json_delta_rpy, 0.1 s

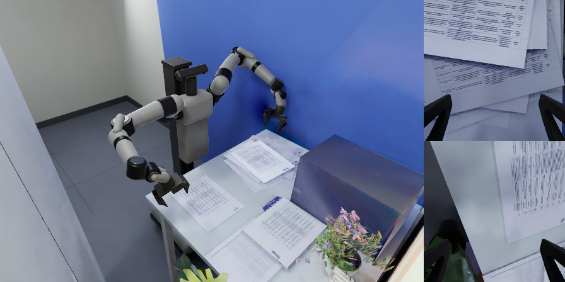R 415 -367 134, 4 28 -96, 15 95 29, 90. L 303 352 126, 3 -43 -90, -100 -4 -1, 87. Base. Camera 1096 -745 933, -64 53 -56, 64 77 0

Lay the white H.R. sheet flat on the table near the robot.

{"done": true}
